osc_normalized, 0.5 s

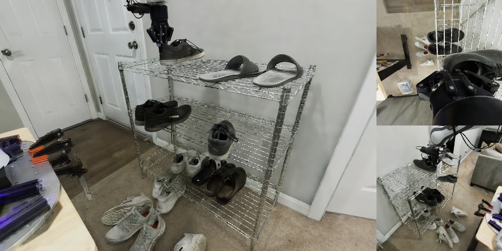R 672 124 234, 2 -1 -100, 100 3 2, 18. Camera 118 -570 316, 63 62 -47, 69 -72 -3

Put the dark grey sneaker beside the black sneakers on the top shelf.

[0.003, 0.002, -0.085, 0.005, 0.001, 0.000, 1.00]
